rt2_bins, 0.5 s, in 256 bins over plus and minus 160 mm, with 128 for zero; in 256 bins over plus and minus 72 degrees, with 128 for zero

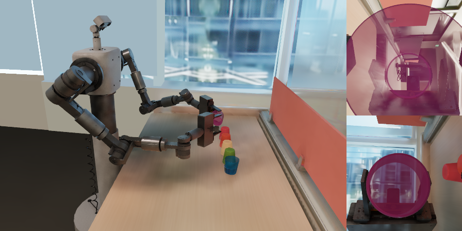R 681 -73 247, 57 82 -5, 2 -8 -100, 88. L 684 24 250, 56 -83 -4, -1 -6 100, 76. Camera 568 -1498 808, -9 93 -34, 100 10 0

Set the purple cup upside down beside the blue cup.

0 126 129 128 133 129 127 16 128 128 129 123 129 128 92
